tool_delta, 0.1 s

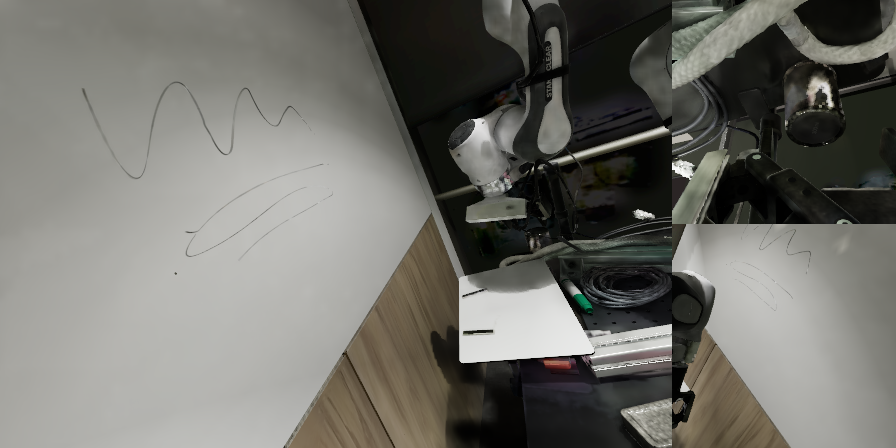R 400 363 720, 35 90 26, -60 0 80, 78. Camera 462, -9 18 98, 90 43 0

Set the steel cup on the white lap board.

R500499528501499500499
